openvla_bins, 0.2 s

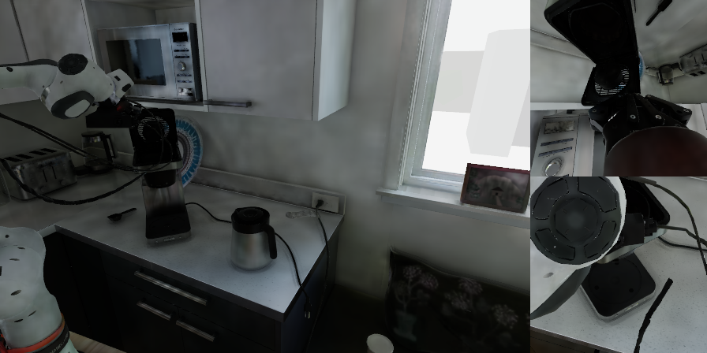R -479 -211 1133, 4 23 97, -100 -1 4, 0. Camera 696, -2 -93 -37

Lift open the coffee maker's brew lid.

125 138 137 123 128 157 0
